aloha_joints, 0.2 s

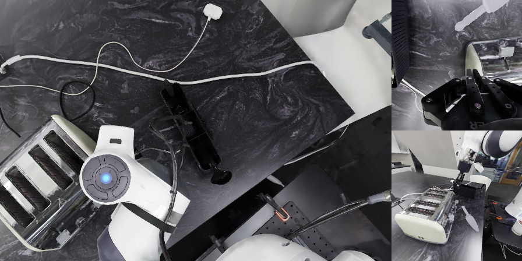R joints 12 -7 6 -135 -3 142 19, 518 158 198, 22 2 -97, 0 100 2, 7. Camera 325 83 1029, 17 -15 -97, -65 -76 0
[0.201, -0.119, 0.107, -2.363, -0.059, 2.471, 0.326, 0.08]

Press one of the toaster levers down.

[0.229, -0.153, 0.170, -2.418, -0.142, 2.552, 0.436, 0.08]
